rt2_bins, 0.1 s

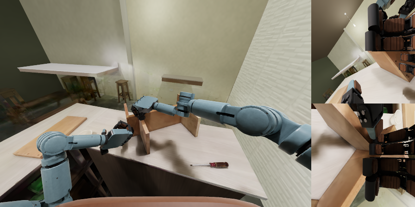R 539 101 175, 1 2 -100, -85 -53 -1, 0, tips -73 -89 89, -68 -95 101, -41 -92 86, -14 -82 62, 5 -92 53. L 472 235 145, 82 55 14, 57 -78 -27, 122, tips -80 55 119, -106 190 104, -83 204 98, -12 82 59, 8 91 53. Base. Camera 50 0 561, 86 0 -50, 0 -100 0

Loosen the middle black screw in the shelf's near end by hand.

0 128 128 128 128 128 128 255 128 128 128 128 128 128 128 128 128 128 128 128 128 128 128 128 130 127 123 126 129 37 128 128 128 128 128 128 128 128 128 128 128 128 128 128 128 128 128 128
